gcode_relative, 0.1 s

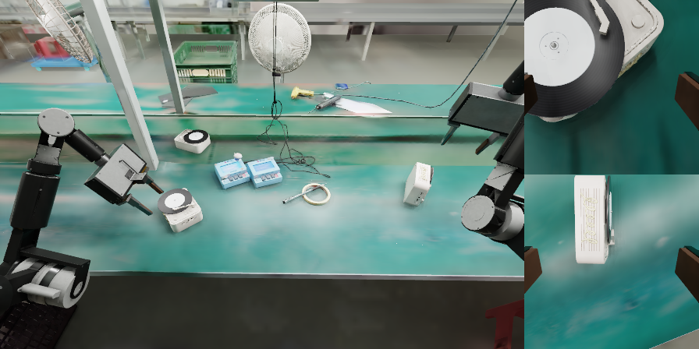R 671 -531 248, 25 -8 -96, -45 -89 -4, 74. L 614 316 89, -5 -52 -86, -100 9 0, 74. Base. Head 0 43. Camera 130 0 637, 74 0 -68, 0 -100 0

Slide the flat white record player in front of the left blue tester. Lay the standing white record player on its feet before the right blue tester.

M100 (base) 4.4 1.9 0.0
